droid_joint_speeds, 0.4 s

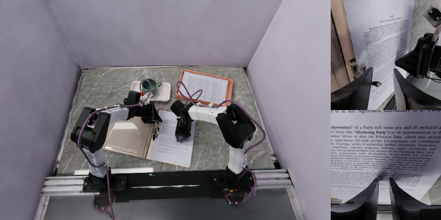R joints 39 110 67 -44 -5 53, 222 -68 17, -1 10 -99, -24 -97 -10, 18. L joints -22 105 56 -3 40 -32, 313 48 70, 19 -77 -61, -16 -63 76, 35. Camera -180 31 957, 53 -2 -85, -3 -100 1

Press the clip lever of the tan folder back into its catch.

[0.00, 0.00, 0.00, 0.00, 0.00, 0.00, 0.80, -0.05, -0.28, -0.47, 0.22, -0.03, -0.05, 0.60]
